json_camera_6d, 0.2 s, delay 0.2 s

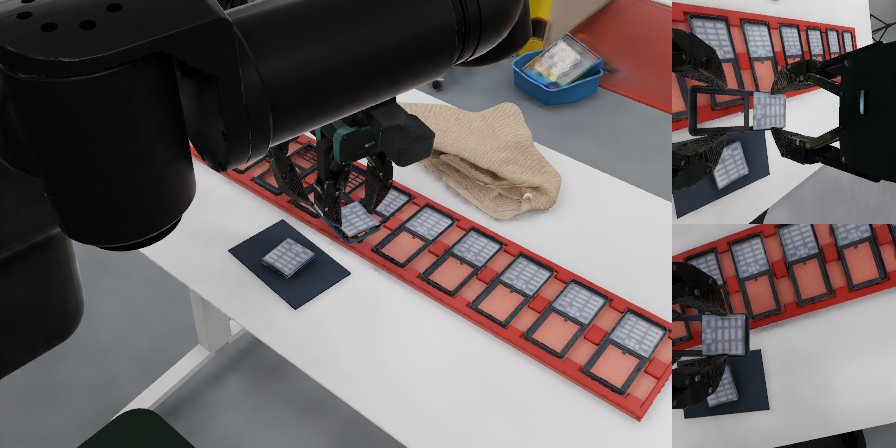R 23 -12 1041, 0 74 67, -84 37 -40, 47. L -15 -40 1091, 39 92 4, -83 37 -41, 54. Camera 763, 0 -74 -67
{"right": {"position": [0.023, -0.012, 1.041], "rotation": [0.547, 0.562, -0.620, -0.837, 0.371, -0.402], "gripper": 0.047}, "left": {"position": [-0.015, -0.040, 1.091], "rotation": [0.389, -0.131, -0.912, -0.833, 0.373, -0.409], "gripper": 0.054}}

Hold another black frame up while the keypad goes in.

{"right": {"position": [0.022, -0.009, 1.043], "rotation": [0.547, 0.562, -0.621, -0.837, 0.371, -0.402], "gripper": 0.042}, "left": {"position": [-0.015, -0.040, 1.091], "rotation": [0.389, -0.132, -0.912, -0.833, 0.372, -0.409], "gripper": 0.040}}
